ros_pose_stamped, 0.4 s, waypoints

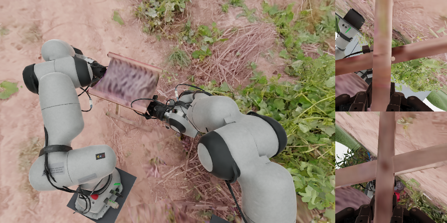R 417 329 206, 16 97 -18, -75 0 -66, 29. L 484 486 200, -5 -99 -13, 81 4 -58, 30. Camera 11 -15 1114, 41 18 -90, 41 -91 0
right_pose: {position: {x: 0.4168, y: 0.3288, z: 0.2065}, orientation: {x: -0.673, y: 0.369, z: 0.210, w: 0.605}}
right_gripper: {position: 0.0294}
left_pose: {position: {x: 0.4835, y: 0.4864, z: 0.2002}, orientation: {x: 0.359, y: 0.661, z: -0.593, w: 0.286}}
left_gripper: {position: 0.0296}

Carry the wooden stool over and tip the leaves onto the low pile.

right_pose: {position: {x: 0.4187, y: 0.3284, z: 0.1992}, orientation: {x: -0.670, y: 0.371, z: 0.209, w: 0.608}}
right_gripper: {position: 0.0688}
left_pose: {position: {x: 0.4865, y: 0.4847, z: 0.1941}, orientation: {x: 0.359, y: 0.662, z: -0.592, w: 0.286}}
left_gripper: {position: 0.0696}
